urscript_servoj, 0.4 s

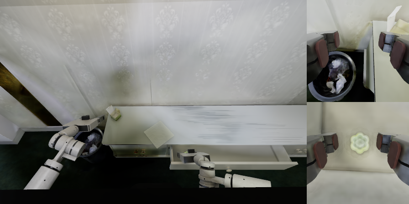R joints 108 -79 9 67 -6 -55 -98, 444 -232 -118, 43 0 -90, 1 -100 0, 101. L joints -79 -89 107 -99 20 45 -27, 653 437 82, 72 2 -69, 2 -100 -1, 102. Torso joints 193. Base. Camera 62 -3 983, 63 1 -78, -1 -100 -2
servoj([1.8921, -1.3784, 0.1645, 1.1659, -0.1050, -0.9564, -1.7150]) # right
rq_move(0) # right
servoj([-1.3742, -1.5483, 1.8595, -1.7299, 0.3470, 0.7782, -0.4646]) # left
rq_move(0) # left
set_torso([0.193])
set_base([0.000, 0.000, 0.0000])

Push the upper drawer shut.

servoj([1.8815, -1.3540, 0.1782, 1.2561, -0.1042, -1.0197, -1.7332]) # right
rq_move(1) # right
set_base([0.000, 0.000, 0.0003])
